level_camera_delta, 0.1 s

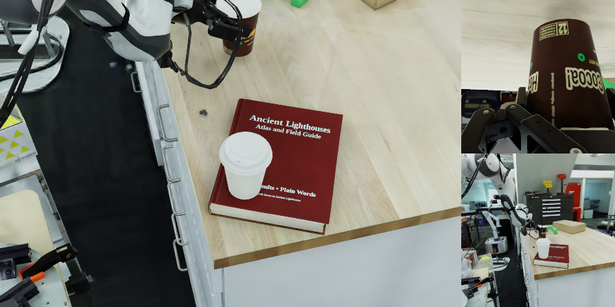R 18 780 968, 77 55 33, -40 1 92, 83. Camera 871, 0 78 63, 100 0 0

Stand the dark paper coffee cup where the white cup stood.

R500526499501502500499
